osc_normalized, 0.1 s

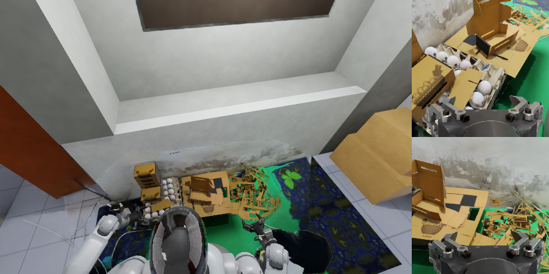R 307 -338 394, 80 20 -57, 27 -96 3, 97. L 357 302 355, 45 -49 -75, -74 -67 0, 97. Camera -56 -60 1543, 68 -1 -74, -3 -100 0

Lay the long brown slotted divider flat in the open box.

[0.000, 0.000, 0.000, 0.000, 0.000, 0.000, -1.00, 0.033, -0.022, -0.018, 0.029, 0.051, -0.070, -1.00]
